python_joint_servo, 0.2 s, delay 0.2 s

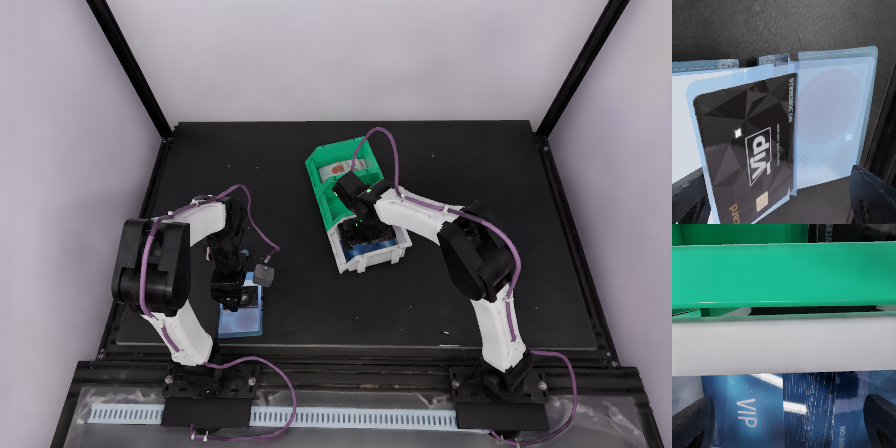R joints 41 121 89 -48 5 24, 338 -29 44, 19 5 -98, 29 -96 1, 75. L joints -5 100 55 -68 3 81, 188 274 41, -39 -3 -92, -92 -7 39, 68. Camera -170 11 970, 51 3 -86, 2 -100 -2
right.servo_j([0.719, 2.104, 1.545, -0.830, 0.081, 0.419])
right.gripper.move(0.075)
left.servo_j([-0.089, 1.751, 0.965, -1.180, 0.058, 1.411])
left.gripper.move(0.068)

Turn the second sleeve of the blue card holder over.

right.servo_j([0.720, 2.114, 1.531, -0.813, 0.077, 0.419])
right.gripper.move(0.076)
left.servo_j([-0.126, 1.591, 0.860, -1.227, 0.066, 1.376])
